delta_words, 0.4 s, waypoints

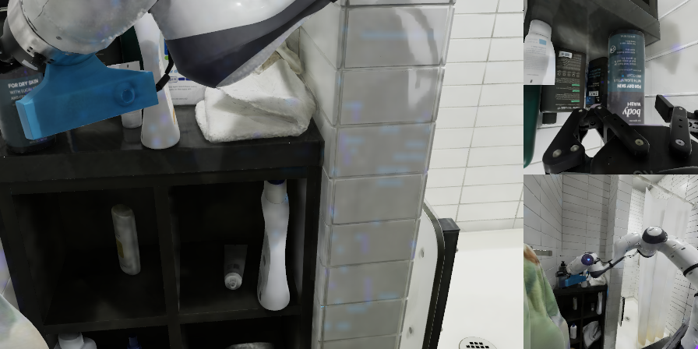R -291 196 642, -58 46 67, -76 0 -65, 73. Camera 599, 0 47 88, 100 0 0

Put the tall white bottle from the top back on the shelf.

R right 47 up 7 near 43 tipaway 1 cw 3 tipleft 1 close 2
